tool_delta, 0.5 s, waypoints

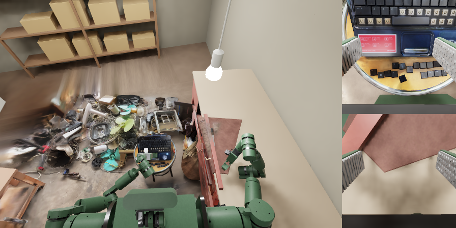R 343 1006 385, -3 100 1, 72 1 69, 85. L -207 1173 534, -2 88 48, 100 1 2, 85. Camera 1307, -2 78 63, 100 2 0

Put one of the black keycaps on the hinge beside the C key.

L417508559507455467500
